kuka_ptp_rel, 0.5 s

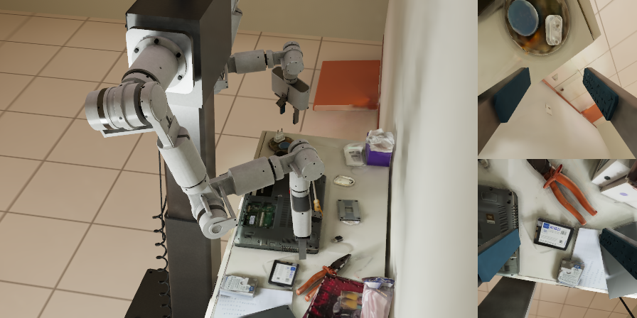R joints -74 101 62 -82 -1 97 16, 343 -108 146, 6 4 -100, 23 -97 -2, 94. L joints -75 -94 76 -113 14 95 142, 191 602 106, -3 25 -97, -81 56 16, 59. Torso joints 414. Base. Camera 502 -1560 1453, -18 80 -58, 97 23 0

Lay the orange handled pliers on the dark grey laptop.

R: PTP_REL {A1 2.86, A2 -7.04, A3 -7.81, A4 11.06, A5 9.63, A6 -22.21, A7 -27.31}
L: GRIP(59.8)
